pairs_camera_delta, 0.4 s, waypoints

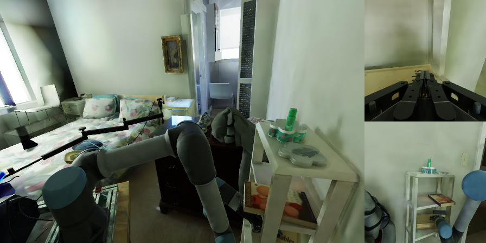R 372 436 655, 74 47 -48, -66 34 -67, 1. Camera 562, -9 -92 -37

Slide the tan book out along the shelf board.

position x=+13 y=-5 z=+3 rotation rx=-2.3 ry=-15.7 rz=-6.9 grip=-1
